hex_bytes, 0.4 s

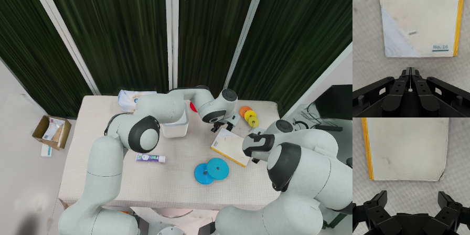R 445 1119 401, 0 100 0, 55 0 83, 85. L 237 1111 544, -1 100 0, -55 0 -84, 1. Camera 1163, 1 88 48, 100 -1 0

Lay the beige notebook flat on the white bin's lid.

8128109608008008000038237FF959800800800FFF
